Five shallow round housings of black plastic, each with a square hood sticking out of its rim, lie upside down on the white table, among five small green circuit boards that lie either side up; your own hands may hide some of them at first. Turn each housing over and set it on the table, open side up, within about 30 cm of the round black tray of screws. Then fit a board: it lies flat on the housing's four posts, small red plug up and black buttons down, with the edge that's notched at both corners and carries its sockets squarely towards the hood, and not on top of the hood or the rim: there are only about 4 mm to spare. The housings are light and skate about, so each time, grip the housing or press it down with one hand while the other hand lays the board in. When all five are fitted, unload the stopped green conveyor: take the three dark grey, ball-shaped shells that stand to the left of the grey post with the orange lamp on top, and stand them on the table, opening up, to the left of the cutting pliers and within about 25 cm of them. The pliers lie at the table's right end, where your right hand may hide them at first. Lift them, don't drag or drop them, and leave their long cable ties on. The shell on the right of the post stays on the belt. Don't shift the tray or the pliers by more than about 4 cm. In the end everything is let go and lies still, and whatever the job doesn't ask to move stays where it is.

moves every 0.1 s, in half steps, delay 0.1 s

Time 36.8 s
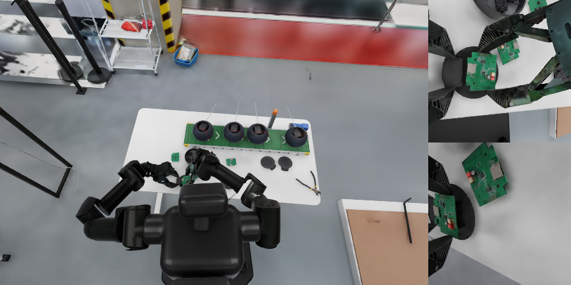C561 R464845373453584472512475404059e551778333 L455846374562579501501500400043e381763301

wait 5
R500500500506500500490
R498502500511498501490
R498504499517496502490
R498504500523496500490
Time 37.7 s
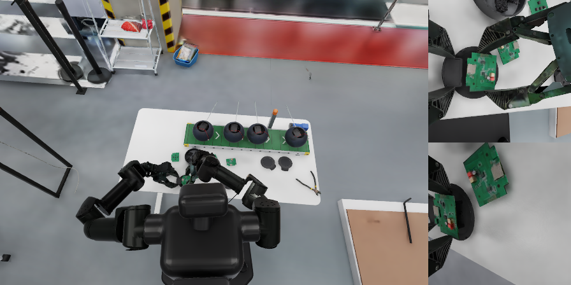C561 R464846374453585479513483402059e552779331 L455846374562579501501500400043e381763301

R497504497519496501490
R497504497515498500490
R500504498510498499490
R499502496506498500490e513498501
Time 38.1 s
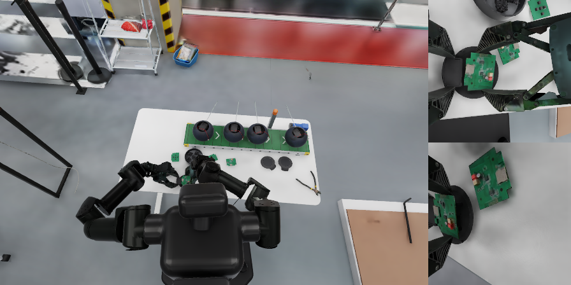C561 R463847373453587487515494401059e555781328 L455846374562579501501500400043e381763301

Re511498503
hold
R499498504
R499498504
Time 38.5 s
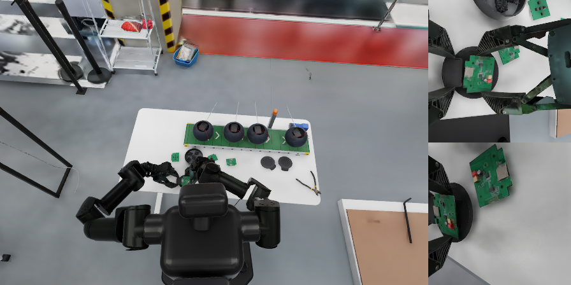C561 R463847373453587488515495401059e556781328 L455846374562579501501500400043e381763301

hold
hold
hold
R498500500500500502507
R499500502
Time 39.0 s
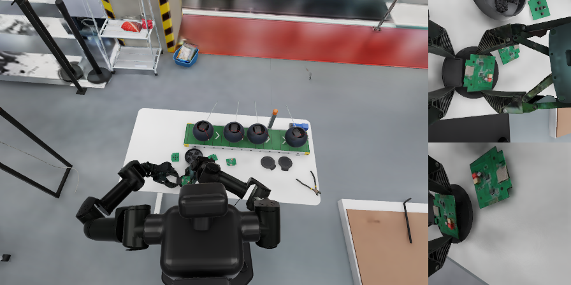C561 R463847374452587489515496401060e556781328 L455846374562579501501500400043e381763301

R500502500500500500514
hold
hold
R500500500500500500496
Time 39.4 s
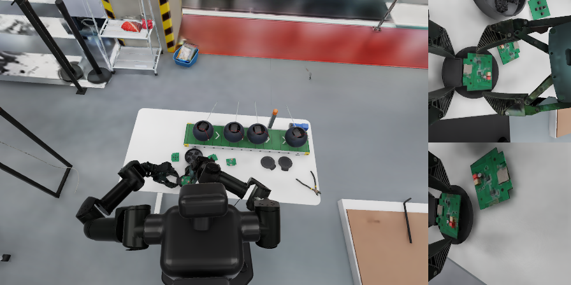C561 R463847374452587489515496401072e556781328 L455846374562579501501500400043e381763301

R500500502500500500494
R500500502500500500495
hold
hold
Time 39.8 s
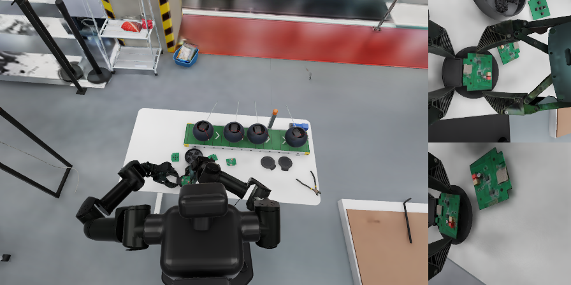C561 R463847374452587489515496401066e556781328 L455846374562579501500500400043e381763301

hold
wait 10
R502494500500500500507 L500500500500500500514
R502486500500500500507
R516476506504492499507 L499496504500498500511
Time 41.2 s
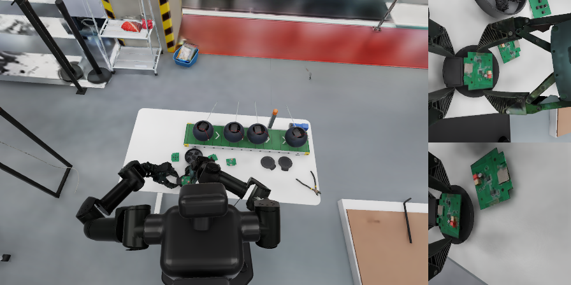C561 R463846373452587489515495401070e558780329 L455847373561579500500500400052e381763301

R533472514505486497500 L498492509
R563480529510470491500 L498478507
R582488539516454490500 L493468506
R605496554521446486500 L515466500503494497500
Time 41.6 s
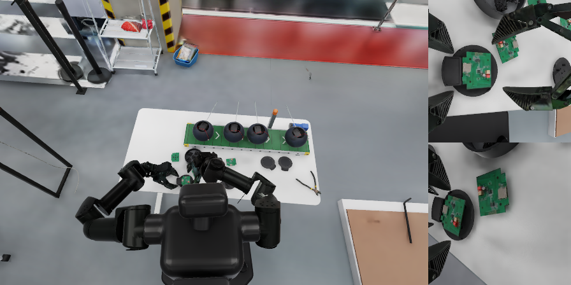C561 R473841377458590484538502407073e565775334 L454844374562579500501500400056e381763300

R613500554521442484500 L542466493503488495500
R616500557521442484500 L584478483502480493500
R614500558521440484500 L611486482504476491500
R616500557521440484500 L633490472500476485500
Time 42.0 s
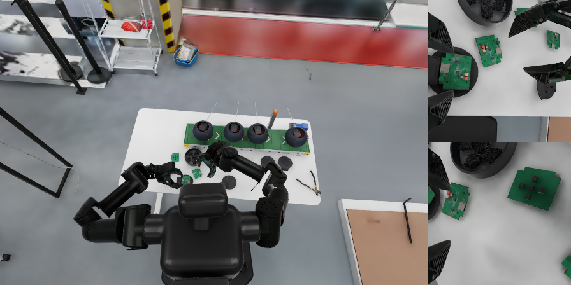C561 R494840387474595483576509436073e575764342 L469839373564576512516502401056e383766297

R616500557523442484500 L632492474501474487500
R616500557523442484500 L634492474503476487500
R611498556521442484500 L634490474503476487500
R609496557519446485500e504444530 L625492474501476487500e594566464
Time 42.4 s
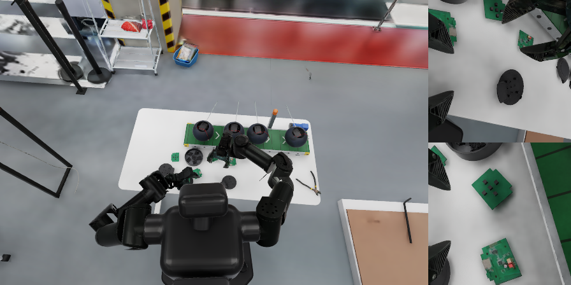C561 R516840398490599491597508478073e579753348 L495838369566570527536502407056e396778292

R605496554519448485500e503448526 L622492475501478487500e599560460
R581496541515462488500 L588496480499482490500
R554498525508476492500 L560496483499490494500
R525500510503488495500 L525500494
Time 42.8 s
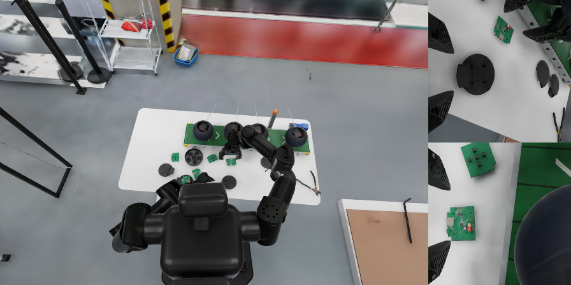C561 R532839406499600500600501509073e579746352 L514837366566566536548500412056e411787287

R509500504 L512500497
L498502500
hold
hold
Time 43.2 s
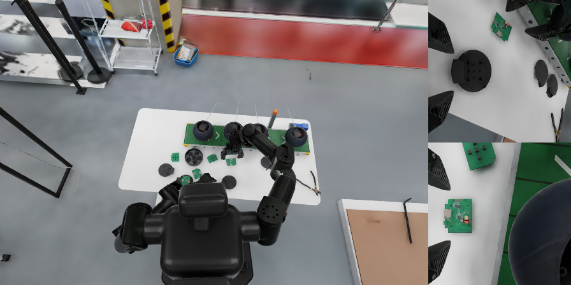C561 R533839406500600500600500510073e578745353 L515837366566565536548500412056e413788286

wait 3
R500512500 L507512504502498500500
R500524500 L515526509
R501540498 L523540511500498498500
R503552497 L529546517
R501544496 L522536515
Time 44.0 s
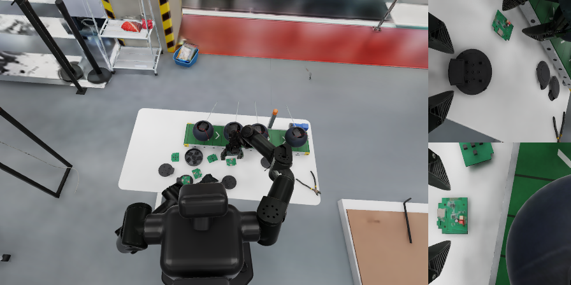C561 R533846407500600501599500510073e577747353 L519844368567564538549500413056e416789287

R501530496 L515522511
R500514498500500500478 L506508509502500500480
R501504498500500500478 L503502503502500500480
R500500500500500500482 L499500502500500500485
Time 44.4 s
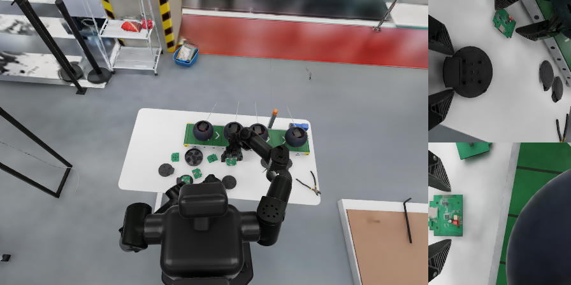C561 R533849406500600500599500510060e575748353 L521846369567564538549501413043e419790288

R502502500500500500492 L498500500500500500493
R502502500500500500492 L498500500500500500493
R502502500500500500492 L500500500500500500493
R501490496500504500490
R500480494500506500490
R499476480500520500490
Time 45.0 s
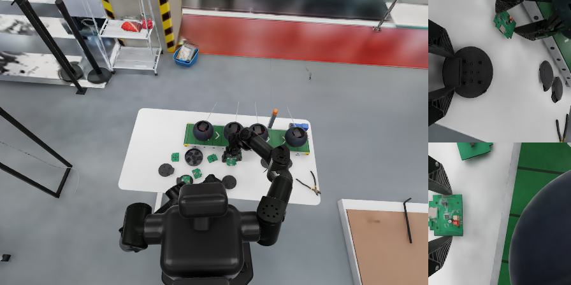C561 R533847406501600500600499508060e578749351 L521846369567564538549501413043e419790288

R497476466500536500490
R496488445498548500490
R496498435498558500490
R494502427496558501490
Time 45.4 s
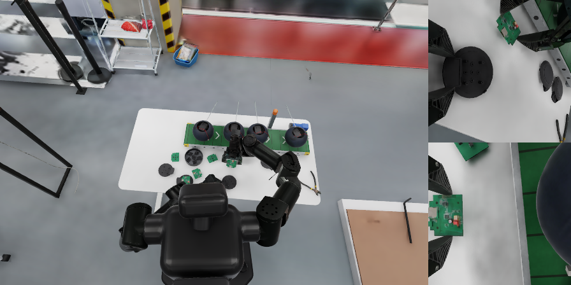C561 R533844398502600501596498472060e588753343 L521846369567564538549501413043e419790288

R492500428496558499490
R490498430498560499490
R490500430498558500490
R493500434498556500490e517512471
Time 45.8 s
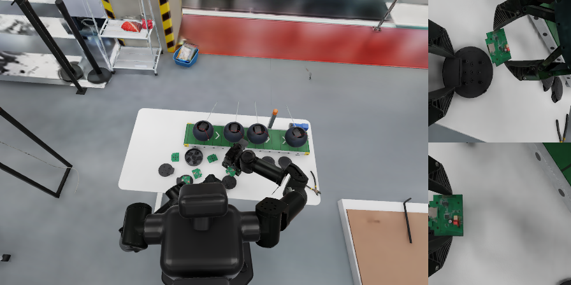C561 R532844385503600498573497432060e595759333 L521846369567564538549501413043e419790288

R494500437498554499490e510508481
R496500453498536499490
R493502467500522500490
R498500484500512500490
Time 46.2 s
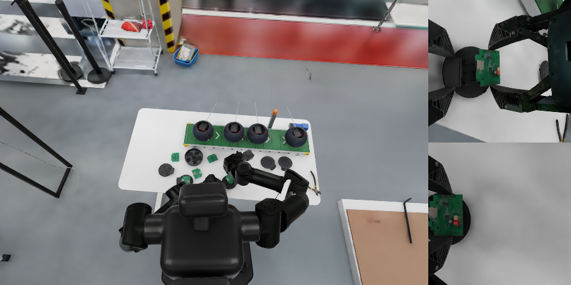C561 R532843376503600497549496413060e596761330 L521846369567564538549501413043e419790288

R496500491e502490508
Re502488510
hold
hold
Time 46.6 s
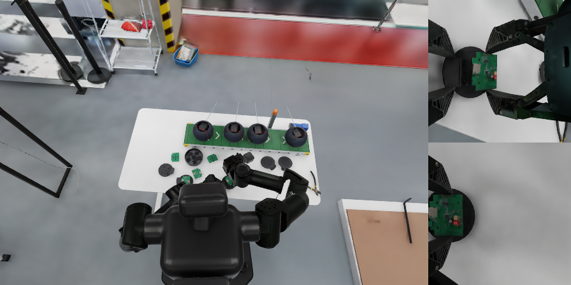C561 R531844375503600496548495412060e596761330 L521846369567564538549501413043e419790288

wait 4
R497506497
R494514493502500500490
R490518492504500499490
R487520489e495492514
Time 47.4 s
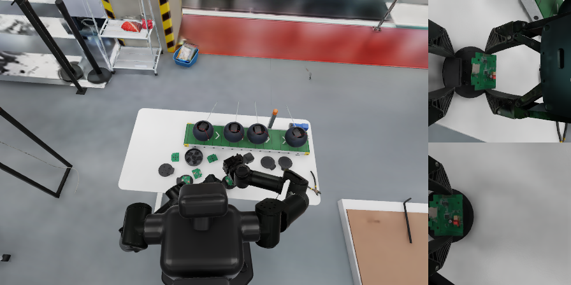C561 R531845374503600498548497412060e596761330 L521846369567564538549501413043e419790288

R489514490e497482519
R496506499
hold
hold
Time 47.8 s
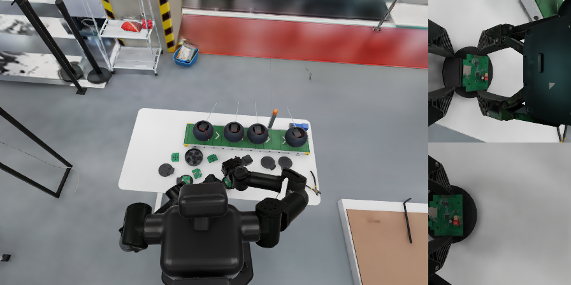C561 R530847373503600498548497412060e595760332 L521846369567564538549501413043e419790288

hold
hold
R498500500500500500514
R498500500500500500512
R498500500500498500509
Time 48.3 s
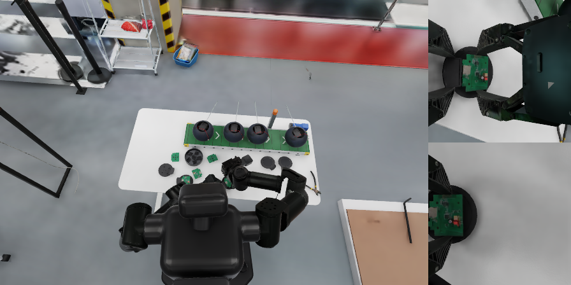C561 R530848373503600498548497412067e595760332 L521846369567564538549501413043e419790288

hold
hold
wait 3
R502498500
R500492500 L500500500500500500514
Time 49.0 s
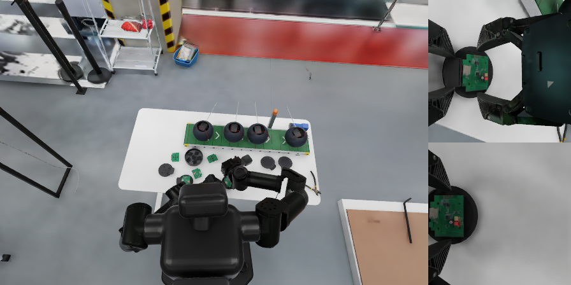C561 R530847373503600498548497413070e595759333 L521846369567564538549501413043e419790288

R500486500e506478515
R498478500e509470518 L498498500500500500511
R501470504504496501500 L498496499500500500505
R491474506511482501500 L489486497
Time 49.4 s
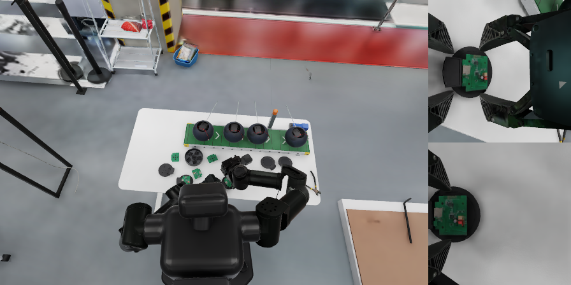C561 R529843373503600499549498413070e596756334 L521846369567564538549501413056e418790288

R484480508515470502500 L478476495499500502500
R472484511522456505500 L454472508496502507507
R469488516528446505500e521470503 L437472518494504510507
R469490514530442503500e521468501 L414478543494504516508
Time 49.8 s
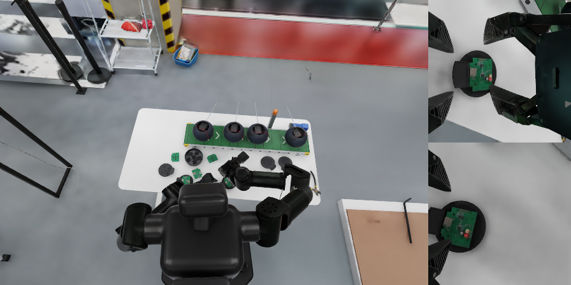C561 R523840376497599515574513433070e600752334 L513842369564569534548500412061e413788291

R471488516530440503500 L403488550493506520505
R469490514530440505494 L398488559493506522500
R471490516530442505494 L399490557493506520500
R469492514530442503494 L403490558493504520500
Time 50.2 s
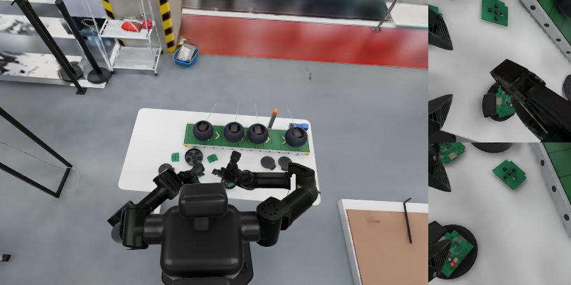C561 R515838379482593533594526477067e603746334 L493841378555580526543500410066e405782302

R470490518530444503500 L404494553493504520500
R471492518530444503500 L433494538495504514500
R472492522530442503500e511490493 L453498526497502511500
R472492520530442503500e507494494 L482500509497502505500
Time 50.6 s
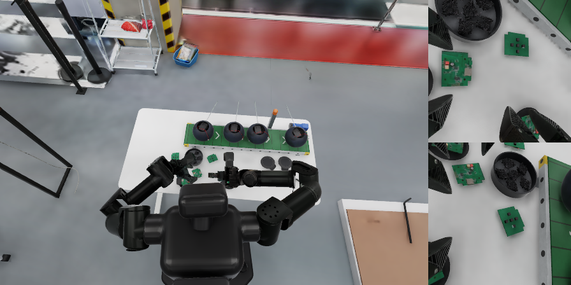C561 R507836382462583540592529527064e605743334 L478840386546586521541500409066e399776311

R471488524530444505500 L493500506
R470490520530442505495
R471490522530444505495
R468492519530444503500
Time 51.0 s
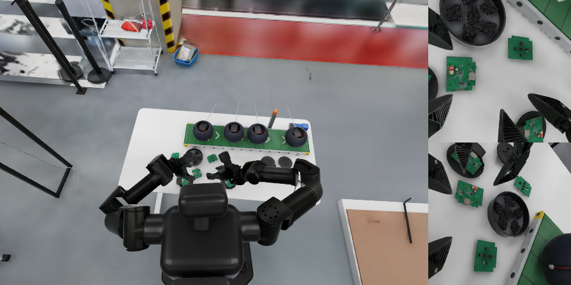C561 R500833386441572537569522569061e605741335 L477840387546587521541500409066e399775312

R466492519530442503500
R468492519530444503500
R470492518528448503500e479512516
R476496512519462503500e484514510
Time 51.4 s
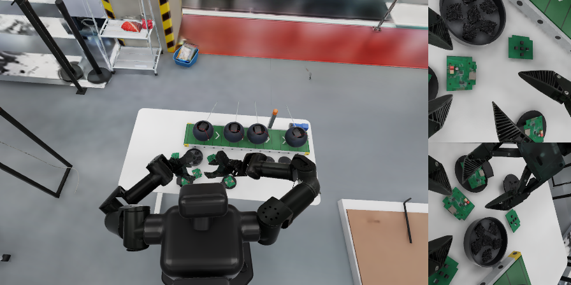C561 R492831389426564522532505595060e602740339 L477840386546587520541500409066e399775312

R485498512513476503500
R493500504506488500500
hold
hold
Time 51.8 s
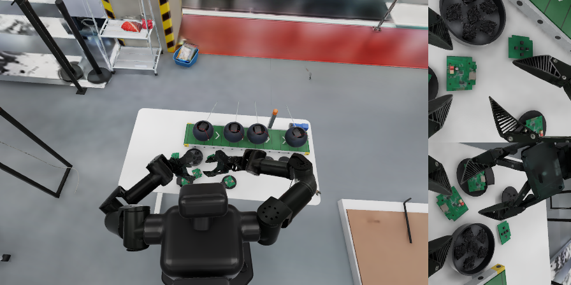C561 R491831391423561518523500597060e600741340 L477840386546587520541500409066e399775312

hold
L504510501500500500507
L511520503500500500507
L520534507500500500505
L527542508
